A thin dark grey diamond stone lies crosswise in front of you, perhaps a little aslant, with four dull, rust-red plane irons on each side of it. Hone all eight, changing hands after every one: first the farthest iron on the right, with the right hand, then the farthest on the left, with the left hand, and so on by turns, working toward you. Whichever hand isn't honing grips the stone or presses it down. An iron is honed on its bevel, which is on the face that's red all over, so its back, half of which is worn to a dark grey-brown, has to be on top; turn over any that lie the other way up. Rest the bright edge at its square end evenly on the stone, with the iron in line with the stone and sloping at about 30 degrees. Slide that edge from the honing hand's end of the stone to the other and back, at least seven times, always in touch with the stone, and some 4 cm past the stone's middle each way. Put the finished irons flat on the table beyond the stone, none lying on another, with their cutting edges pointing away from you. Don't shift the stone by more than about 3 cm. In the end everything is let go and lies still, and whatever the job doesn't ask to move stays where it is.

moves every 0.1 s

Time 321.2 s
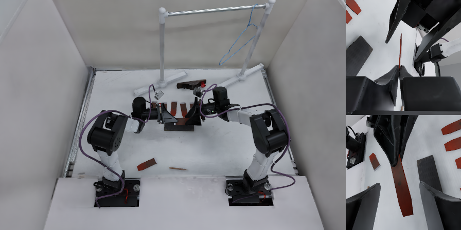C560 R509711370402520494506552585063 L500712372599510514515414451002

R501493500478503521500 L497495497525502490498
R501491501481502520488 L497495496523502490498
R502488500484502518488 L496494496521501491498
R502488499490501514471 L496492497515501493498
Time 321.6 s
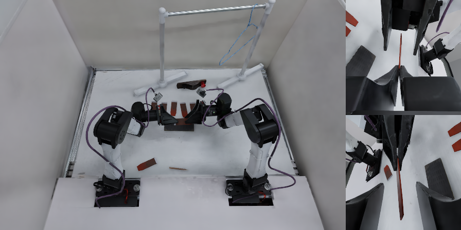C560 R509712371400503496499569573050 L500712372599499511507423436002

R502489497494501509479 L496492497511500496498
R502489497498500505485 L496493497506499497498
R501493497 L497496498503498499498
R501498498 L497498498
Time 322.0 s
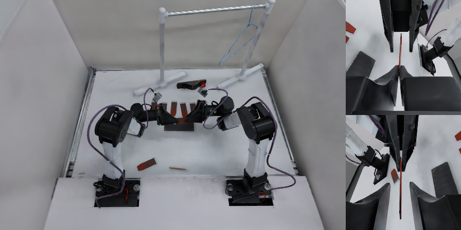C560 R509709370400497495495570571032 L500710372599495510503428430002

L497500499
R501503499 L497499500
R501503500 L498497501
R500503501 L499496502
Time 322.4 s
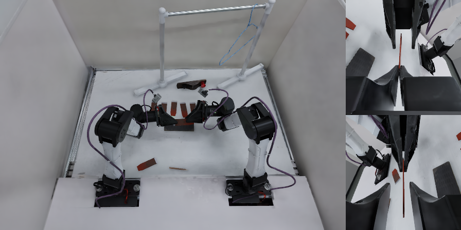C560 R510708369400497495494571570032 L499712371599496510504427432002

R500502502 L500495502
R500502501 L500495502
R500502501500501500468 L500495502
R500502501500501500468 L500496501
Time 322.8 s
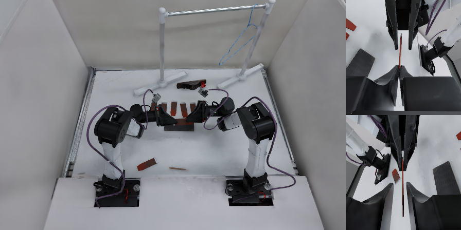C560 R510709370400497496495571570012 L499711371599495511504428431002

R500502501500501500478 L500498501
L500501502
L500501502
hold
L500501502
L500501501
L500501501500499500514
L500501501500499500514
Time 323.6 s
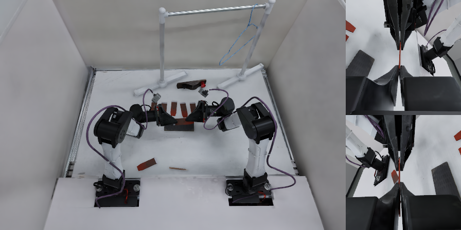C560 R510709370400497496495571570002 L499710371599495512505428431008

L500501501500499500513
L500502499
L500502497
L500502497
L500502497
L491502496499502500510
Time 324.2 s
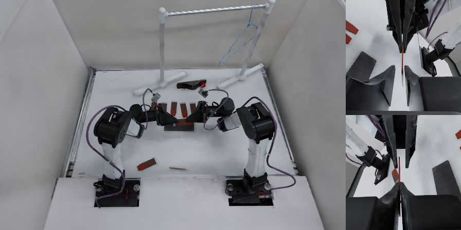C560 R510709369400497496495571570002 L499710372599495513506428431016

L482503495499502500510
R503500503495502497498 L479504495505504504500
R506502504490504494498 L482504494510506507496
R508507506483507490498 L486508495516510511495
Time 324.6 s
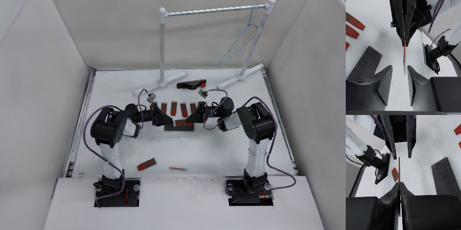C560 R510711370400500497498575566002 L493711373599498513508432427022

R509508509480509487498 L487514496520512513500
R506511510478510485498 L488523501521512515500
R503517510476510484498 L490528505522512516500
R500520511476510484498 L493530504521513516500
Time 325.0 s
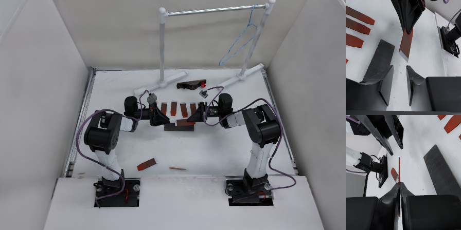C560 R512716373401513505514586549002 L490715375599510507511451413020

R498519510476510484498 L494531501521513516500
R497518508476510484498 L494531500521513516500
R497516507478509485498 L494530499520512515500
R496511503483506488498 L496525497514510512500
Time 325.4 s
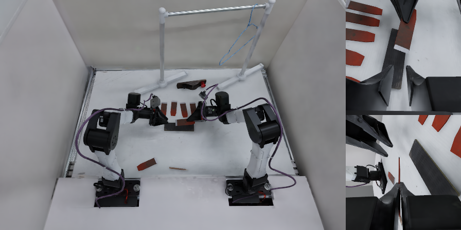C560 R512722377405529511531591528002 L488721377597523502508475404020

R496510499484504490498 L498525496511508510500
R496510498486504491498 L499524497508507509500
R496509498487503492498 L501521499508506508500
R495509499487503493498 L503517501507506507500
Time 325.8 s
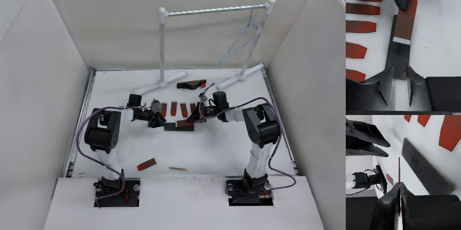C560 R512725377408538512540590516002 L486727377595532501505486401020

R495506499489502495498 L504513501505506505500
R496505498488503495498 L505512501506506505500
R496504498487503495498 L505512501507506506500
R496503498487503494498 L505512499507506506500
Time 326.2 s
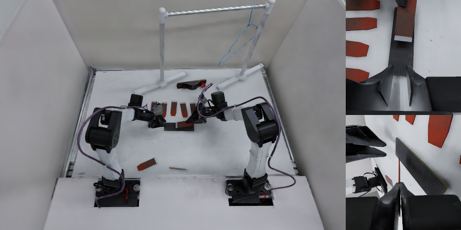C560 R512728377411544511545589507002 L486730377592538500502496400020

R495501498489502496498 L506509499504505504500
R496499497492501498498 L505507499501504502500
R496498496494500499498 L505504499499503501500
R495496497495500500498 L506503498497502500500
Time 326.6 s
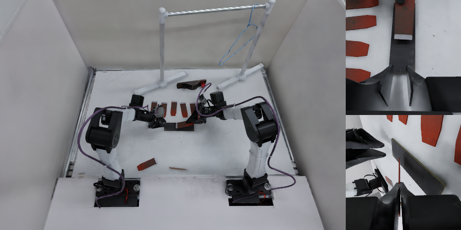C560 R512729377413548511548588502002 L485731377591541501500501400020

R495495497496500500498 L506503498496502500500
R495495498496500501498 L507502498496502499500
R495495498 L506502498496502499500
R497496499 L504501498497501499500
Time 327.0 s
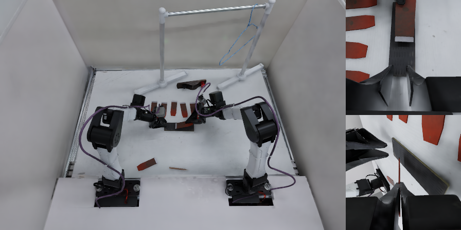C560 R511729377413548510548588499002 L487732377591542499499500400020

R498497499 L502499498
R499498499 L501498498
R500498499 L501497499
L501497499
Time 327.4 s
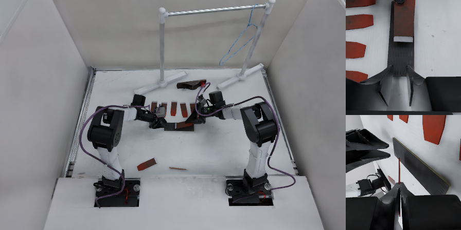C560 R511729377413548509548588498002 L487732377591542498499498400020

L501497499
L501497499
L501497500
L501498500
L501498500
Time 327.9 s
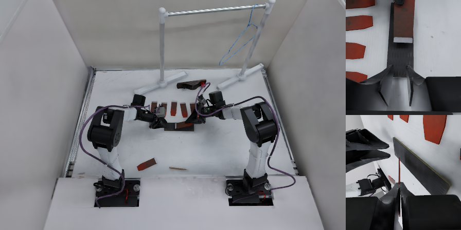C560 R511728377413548509548588498002 L487732377591541498498498400020

hold
hold
hold
R511500499501496502498 L498503501
